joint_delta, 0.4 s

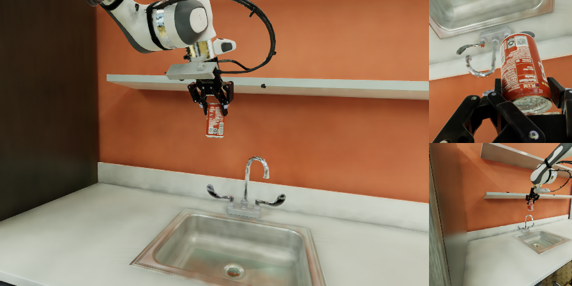R joints 15 -8 -29 -120 -7 143 0, 621 -158 504, 48 -12 -87, 21 98 -2, 57. Camera -78 -356 519, 95 27 -15, 28 -96 5

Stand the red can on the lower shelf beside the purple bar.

R515469538652503318505460
